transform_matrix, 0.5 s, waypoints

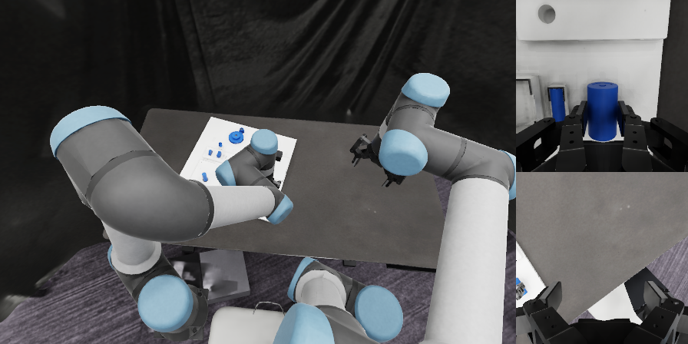R 330 -253 307, -2 1 -100, -66 -75 1, 85. L 404 35 40, 0 0 -100, -28 -96 0, 31. Camera -87 49 963, 52 0 -85, 4 -100 3
right matrix: 0.751 -0.660 -0.021 0.330 -0.660 -0.751 0.010 -0.253 -0.022 0.006 -1.000 0.307; gripper: 0.085
left matrix: 0.961 -0.275 0.001 0.404 -0.275 -0.961 0.005 0.035 -0.001 -0.005 -1.000 0.040; gripper: 0.031

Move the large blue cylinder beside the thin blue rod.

left matrix: 0.961 -0.275 0.008 0.405 -0.275 -0.961 -0.006 0.034 0.009 0.004 -1.000 0.058; gripper: 0.000
